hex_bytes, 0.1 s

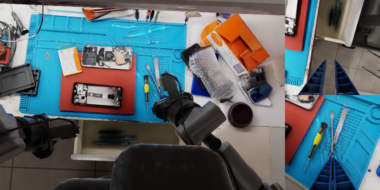R 69 1103 175, -28 87 40, 90 9 43, 4. L -272 1054 46, 21 98 3, 18 -1 -98, 18. Camera 1120, 0 99 17, 100 0 0

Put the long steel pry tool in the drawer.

8487E977A800800800FFF800800800800800800D1B
